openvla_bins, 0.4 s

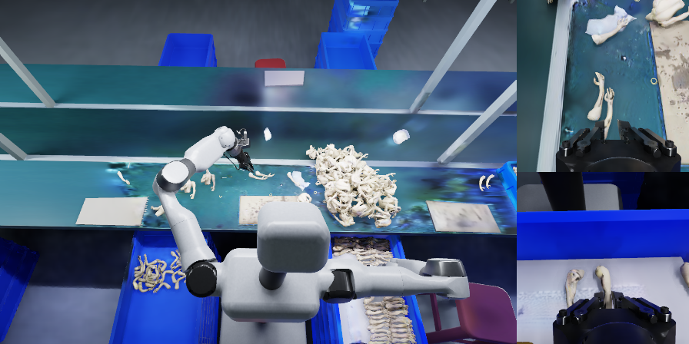R 441 549 1414, -55 43 72, 2 -85 52, 12. L -30 -10 1461, 42 48 77, -2 85 -52, 18. Camera 1332, 1 -52 -85

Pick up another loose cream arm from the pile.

128 126 125 128 128 128 73 139 142 152 128 135 140 51
